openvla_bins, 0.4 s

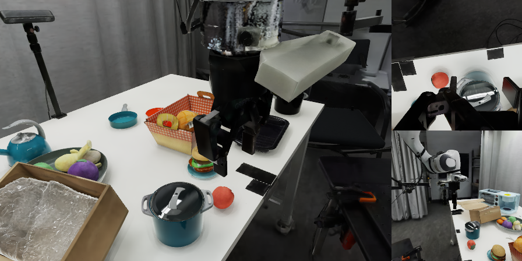R 59 43 376, 5 84 54, -71 41 -58, 64. Camera 459, -2 -87 -48

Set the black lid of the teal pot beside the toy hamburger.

105 132 149 126 176 160 154
